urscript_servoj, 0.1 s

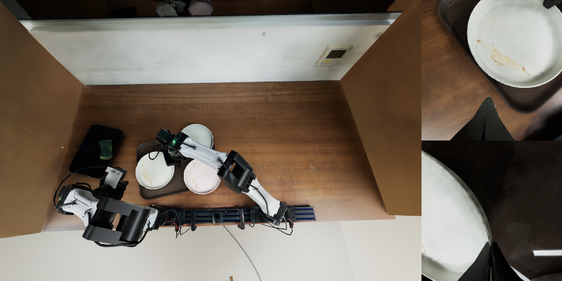R joints 57 139 118 -57 -15 38, 249 211 46, -11 31 -94, 34 -88 -33, 3. L joints 72 82 50 -68 31 99, 142 400 109, 44 -30 -85, -43 -90 9, 0. Camera 21 32 913, 36 -1 -93, -3 -100 0
servoj([0.9878, 2.4251, 2.0517, -0.9959, -0.2611, 0.6700]) # right
rq_move(248) # right
servoj([1.2513, 1.4238, 0.8791, -1.1841, 0.5371, 1.7338]) # left
rq_move(255) # left

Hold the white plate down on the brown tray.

rq_move(255) # right
servoj([1.2729, 1.3709, 0.9005, -1.1833, 0.6040, 1.7470]) # left
